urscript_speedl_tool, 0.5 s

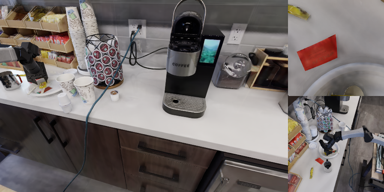R -621 430 736, -34 74 57, 86 1 50, 47. Camera 453, 0 59 81, 100 0 0

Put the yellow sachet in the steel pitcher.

speedl(in_tool([0.005, 0.004, 0.003, -0.02, 0.02, -0.01]), a=5)
rq_move(169)
